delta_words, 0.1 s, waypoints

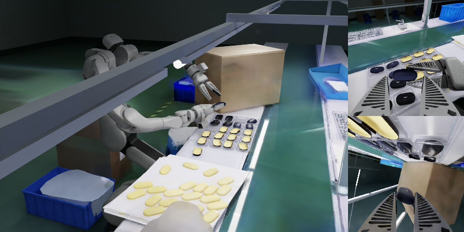R 270 662 2002, 68 1 74, -72 24 66, 46. L 246 618 2044, 60 63 -50, -67 4 -74, 89. Camera 803, 0 34 94, 100 0 0

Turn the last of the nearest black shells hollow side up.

R right 2 up 2 near 1 tipnear 3 tipright 4 close 10 L right 1 up 1 open 1
